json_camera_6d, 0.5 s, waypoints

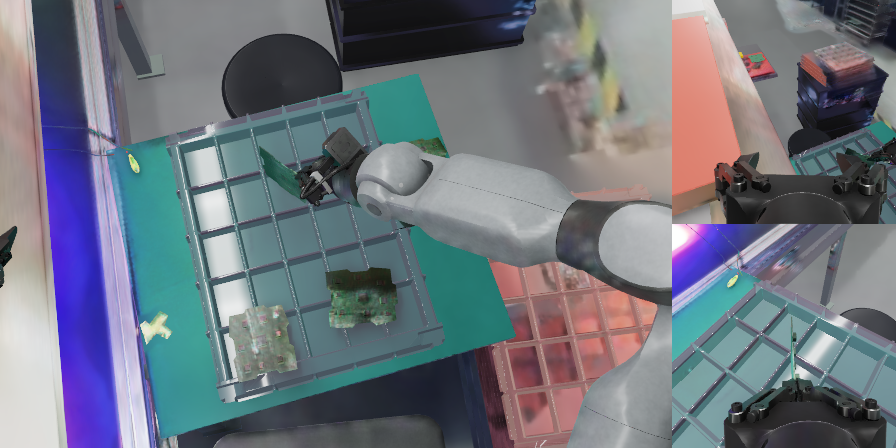R -64 -79 1202, -47 -7 88, 62 -74 27, 4. L -366 0 730, 14 -54 83, 98 17 -6, 89. Camera 1216, 0 -35 -94
{"right": {"position": [-0.064, -0.079, 1.202], "rotation": [-0.630, -0.672, -0.390, 0.618, -0.738, 0.272], "gripper": 0.004}, "left": {"position": [-0.366, 0.000, 0.730], "rotation": [0.106, -0.828, -0.551, 0.984, 0.166, -0.059], "gripper": 0.089}}

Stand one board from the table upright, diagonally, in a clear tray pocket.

{"right": {"position": [-0.065, -0.076, 1.211], "rotation": [-0.632, -0.670, -0.389, 0.617, -0.739, 0.271], "gripper": 0.000}, "left": {"position": [-0.366, 0.000, 0.730], "rotation": [0.106, -0.828, -0.551, 0.984, 0.166, -0.059], "gripper": 0.089}}
